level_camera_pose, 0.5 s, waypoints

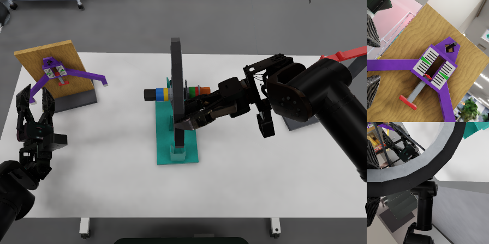R -2 585 281, -91 32 -25, 4 -55 -83, 35. L -424 736 453, -12 -16 98, 60 78 20, 41. Camera 861, 2 90 42, 100 -3 0
R500646320409532475504445417035 L394684363488484598560578520041

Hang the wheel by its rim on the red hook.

R518637322401507487506444418000 L395686353489484598560578519042
